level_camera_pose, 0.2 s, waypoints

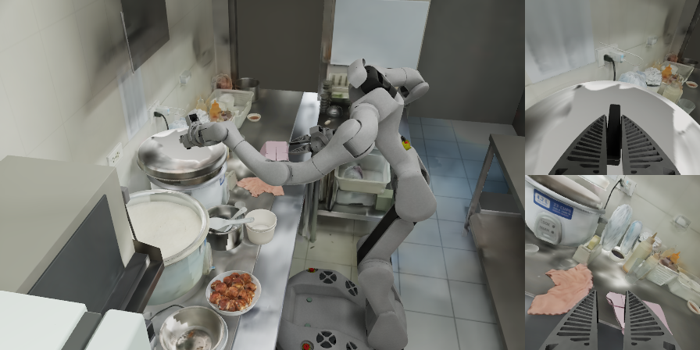R 149 1207 2006, -84 47 28, 5 -45 89, 47. L -341 1020 1766, -43 51 74, 87 0 50, 23. Camera 1402, 0 56 83, 100 0 0
R537802752416547528505455589047 L415755691457551574587500550023

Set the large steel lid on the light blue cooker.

R537802752416547528505456589048 L415754692457550575587500550000
